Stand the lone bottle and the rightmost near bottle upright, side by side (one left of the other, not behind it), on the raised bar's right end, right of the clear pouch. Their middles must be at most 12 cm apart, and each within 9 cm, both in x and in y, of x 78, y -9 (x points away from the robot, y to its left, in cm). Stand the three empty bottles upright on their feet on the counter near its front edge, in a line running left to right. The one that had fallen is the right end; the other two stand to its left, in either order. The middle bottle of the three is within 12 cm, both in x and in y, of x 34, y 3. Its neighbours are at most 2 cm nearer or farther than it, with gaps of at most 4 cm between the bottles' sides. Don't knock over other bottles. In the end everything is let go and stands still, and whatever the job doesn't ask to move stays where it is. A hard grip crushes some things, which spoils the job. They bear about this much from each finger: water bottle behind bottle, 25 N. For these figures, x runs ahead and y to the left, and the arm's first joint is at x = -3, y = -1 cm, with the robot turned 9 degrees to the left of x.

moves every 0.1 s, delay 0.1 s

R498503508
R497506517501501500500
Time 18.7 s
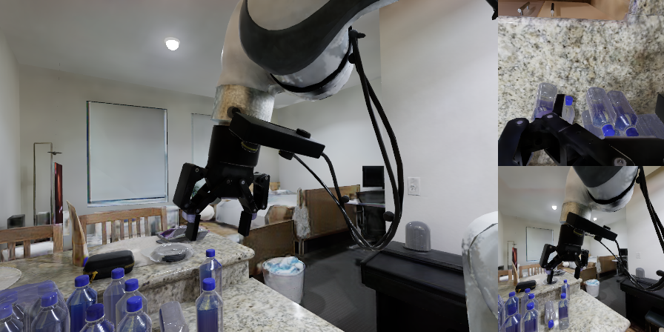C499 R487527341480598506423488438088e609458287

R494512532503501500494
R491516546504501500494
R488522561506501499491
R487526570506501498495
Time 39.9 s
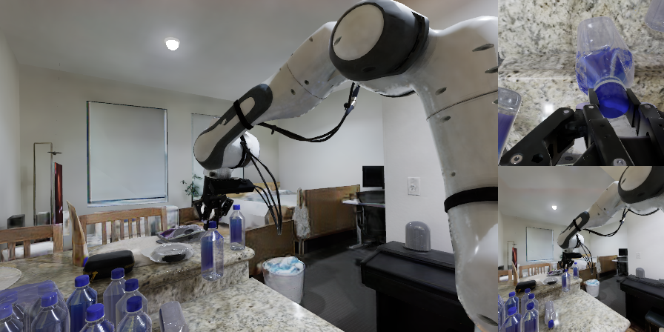C499 R468547446484596523419500442030e555455345

R502499500
R503490501
R504481501
R507466504
R509453505
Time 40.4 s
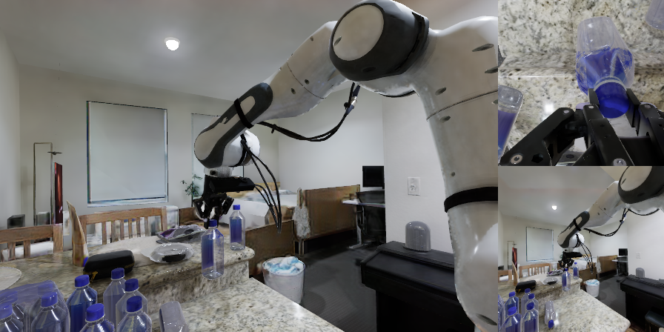C499 R469544447484596523419500442030e556455345

R509450522500501500490
R508452538
R503470559500503500490
R497488575500503500490
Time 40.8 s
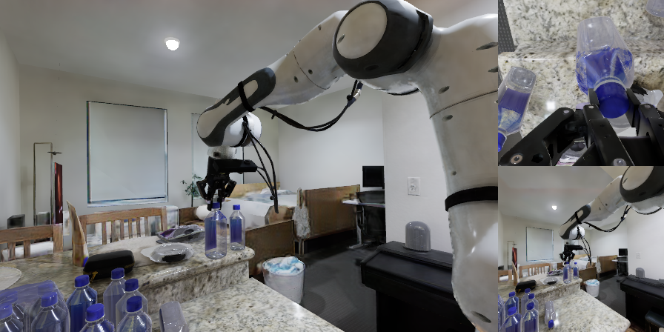C499 R472528454484596523418500443030e555456347

R490504583500504500490
R484514586499503499490
R482525572
R482530559500502499490
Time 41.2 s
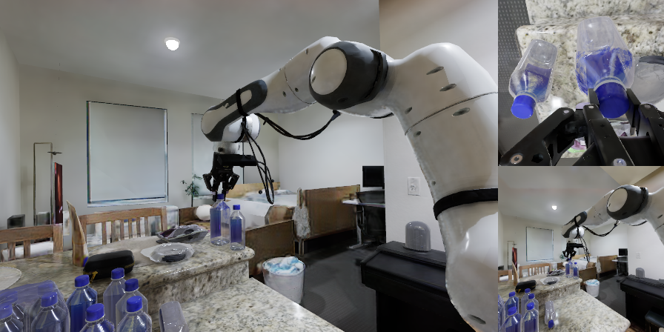C499 R472529476485596522416499445030e550465360

R485531538
R490528522
R497521510
R503514505
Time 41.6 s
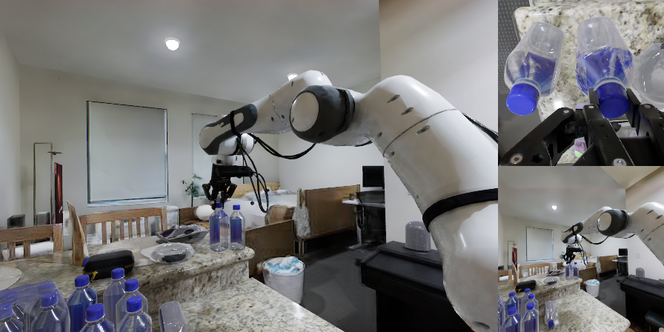C499 R469539484485597521416499446030e545475369

R503507504
R503504504
R502503503
R501503502
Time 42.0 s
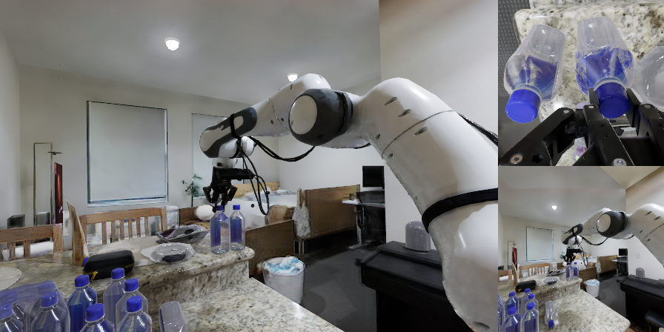C499 R470539484486597521416499446030e545475369

R500503502
R500503502
R500503501
R501503499
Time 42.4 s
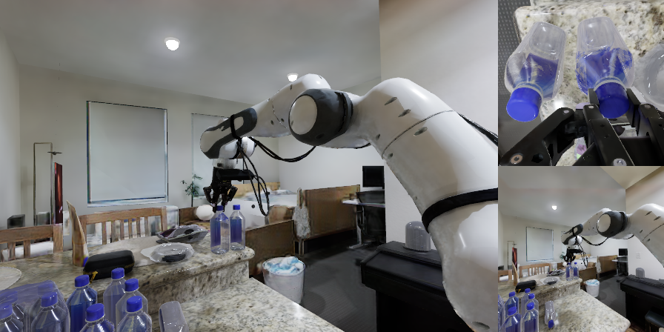C499 R470540485485596522416499446030e545475369

R500501497501500500532
R500499497500500500532
R501497497500500500532
R503501496499500499523
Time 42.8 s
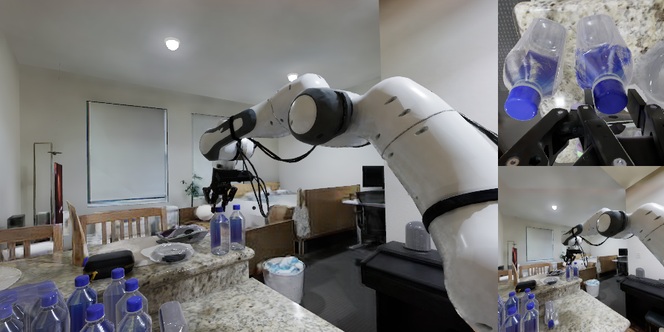C499 R469538486484596525416500446048e545475369

R503507496498500499514
R502511497498500499505
R501510498
R500506500
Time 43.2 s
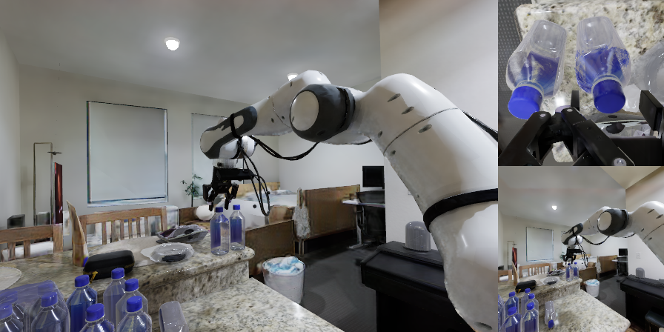C499 R470540484485596523416500446062e545474368

R499502502
R499500502
R498499503
R498499503
R498499503
R498499503
R499499503
R499499503
R499500502
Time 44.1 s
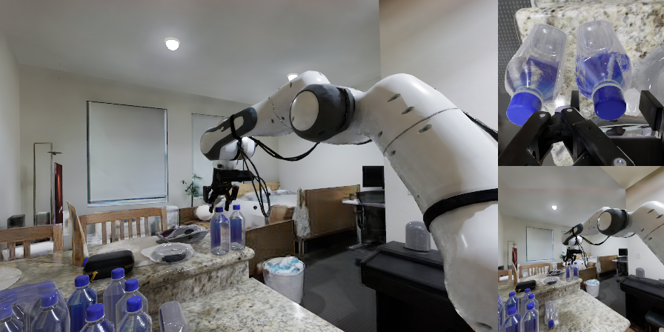C499 R470540484485596523416500446062e545474368

R499501502
R499501502
hold
hold
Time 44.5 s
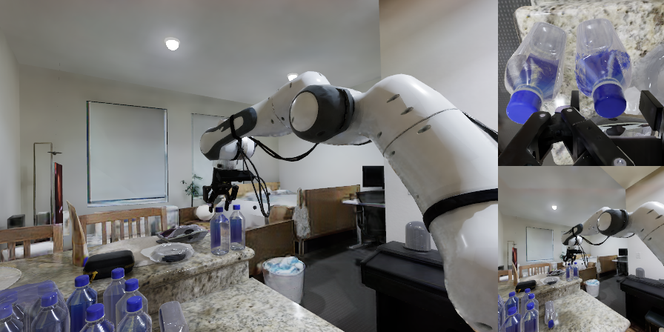C499 R470540485485596523416500446062e545474368

hold
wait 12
R502491497
R503482495
R505467489
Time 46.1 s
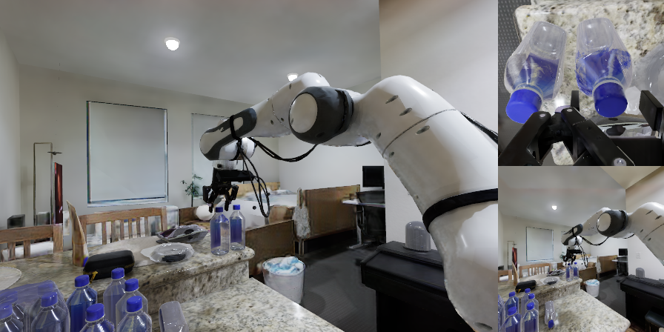C499 R470539485485596523416500446062e545474368

R506454483
R498459464500499499500
R489468447499498499500
R479490432499497498500
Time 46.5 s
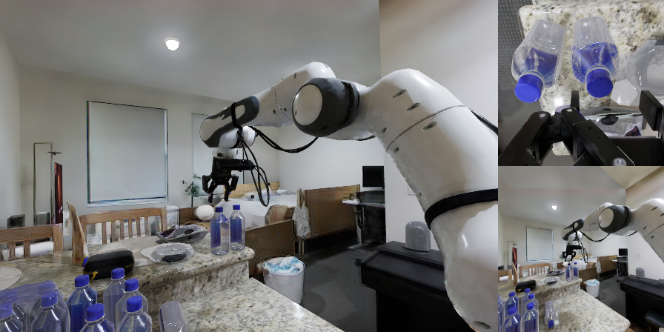C499 R468527479484596523417499444062e546470364

R474509422498497497500
R473521418499498497500
R475525420500498497500
R476525423502498497500
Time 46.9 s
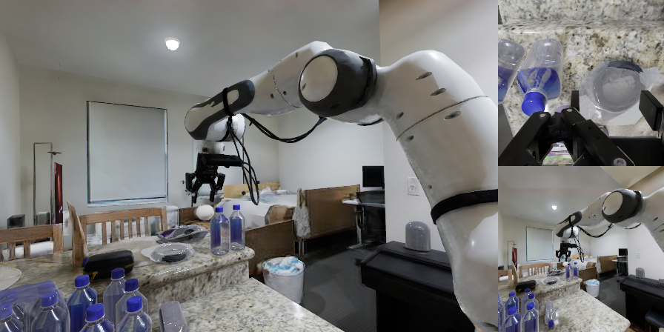C499 R456530457484597516421497439062e546464355

R478524425503498498500
R478523426503498498500
R478522427503499498500
R477521428503499499500
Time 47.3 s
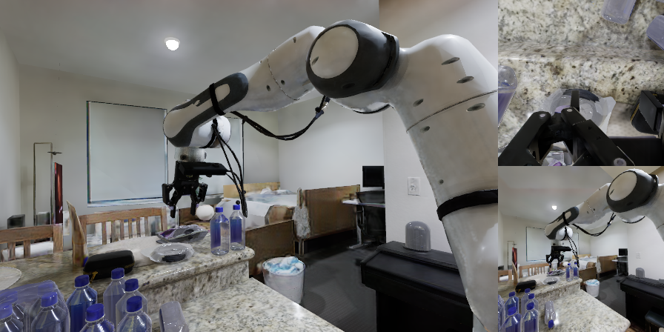C499 R445537434486598513424498435062e546460348

R476521429504498499500
R476522430504498499500
R476523432504498499500
R479526441503499500500
